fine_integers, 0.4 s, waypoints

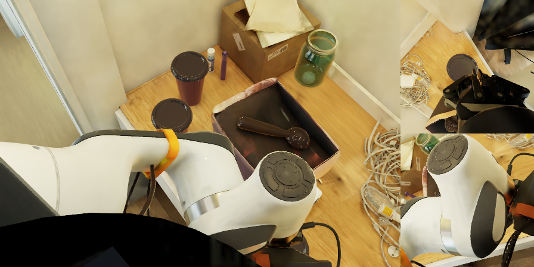R 599 -61 189, 7 -3 -100, -96 27 -7, 12. Camera 428 -200 958, 13 48 -87, 96 -27 0
59924,-6107,18901,-18713,24771,-986,1162

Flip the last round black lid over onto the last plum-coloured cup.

60051,-6196,18676,-18786,24562,-987,12
